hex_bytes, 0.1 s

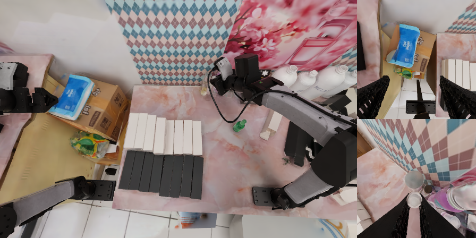R 144 555 400, -49 65 58, 77 1 64, 17. L -441 391 221, 1 87 49, 100 0 -2, 94. Camera 705, -2 93 36, 100 2 0

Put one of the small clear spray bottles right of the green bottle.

7A17F17277E87F5814FB1800800800800800800000
